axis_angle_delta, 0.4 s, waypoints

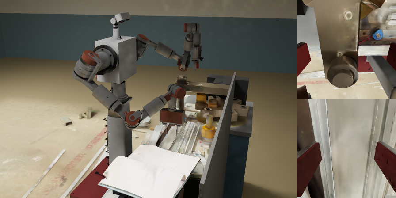R 430 -128 68, 0 4 -100, 100 2 0, 59. L 463 392 373, 3 -2 -100, 0 -100 2, 84. Camera 860 -1740 902, -32 88 -34, 94 34 0

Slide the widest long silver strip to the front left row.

right position: -5.5 2.6 2.3; rotation: 0.99 0.07 0.15 26.3; gripper: 5.9
left position: 0.0 0.0 0.0; rotation: -0.06 -0.74 -0.67 0.1
